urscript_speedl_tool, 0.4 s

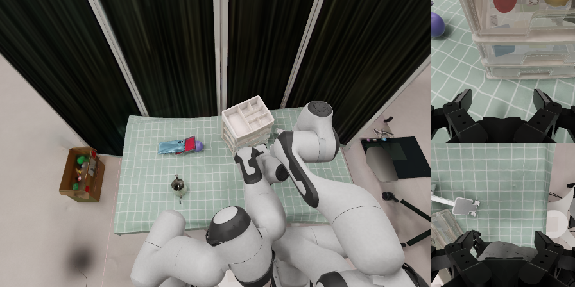R 291 922 457, 0 100 2, 3 2 -100, 85. L 141 1145 561, -29 77 57, 90 1 44, 85. Camera 1233, -2 87 49, 100 2 0

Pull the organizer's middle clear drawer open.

speedl(in_tool([0.000, 0.000, 0.000, 0.00, 0.00, 0.00]), a=5) # right
rq_move(0) # right
speedl(in_tool([0.000, 0.000, 0.000, 0.00, 0.00, 0.00]), a=5) # left
rq_move(0) # left
